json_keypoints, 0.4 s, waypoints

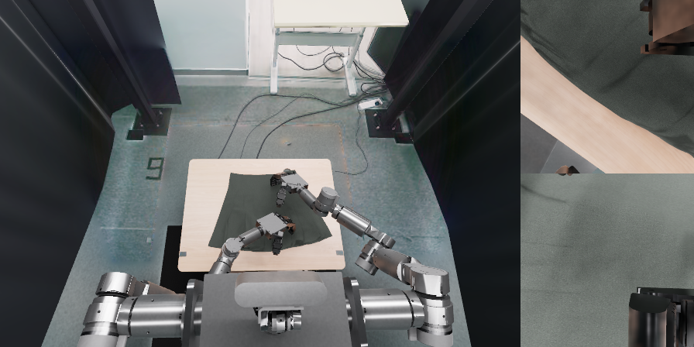R 499 -96 75, -42 35 -84, -86 13 49, 124, tips -61 -28 152, -102 -169 146, -78 -189 142, -6 -90 64. L 272 -74 80, -60 -4 -80, 74 -39 -54, 123, tips -62 50 146, -93 189 127, -71 214 122, -11 105 33. Camera 32 44 1332, 42 -3 -91, -2 -100 2
{"right": {"points": [549.7, -137.9, 175.6, 561.4, -105.2, 40.1, 437.3, -86.7, 110.1], "thumb": [-60.6, -28.3, 151.9], "index": [-102.1, -168.6, 146.2], "middle": [-78.0, -189.3, 142.3], "ring": [-5.5, -89.9, 64.0]}, "left": {"points": [345.0, -69.5, 175.0, 325.5, -102.7, 40.6, 219.3, -46.2, 118.5], "thumb": [-61.8, 49.7, 146.1], "index": [-92.6, 188.6, 126.9], "middle": [-70.5, 214.0, 121.6], "ring": [-10.9, 104.8, 32.8]}}

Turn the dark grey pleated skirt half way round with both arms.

{"right": {"points": [549.8, -134.1, 173.7, 560.2, -101.1, 38.1, 436.3, -83.7, 109.3], "thumb": [-60.4, -28.4, 151.8], "index": [-102.3, -168.8, 146.2], "ring": [-5.5, -89.9, 63.8]}, "left": {"points": [345.5, -72.7, 171.6, 325.9, -106.0, 37.2, 219.3, -50.0, 115.7], "thumb": [-61.3, 49.5, 146.0], "index": [-92.6, 188.5, 127.0], "middle": [-70.6, 214.2, 121.6], "ring": [-11.1, 104.9, 32.3]}}
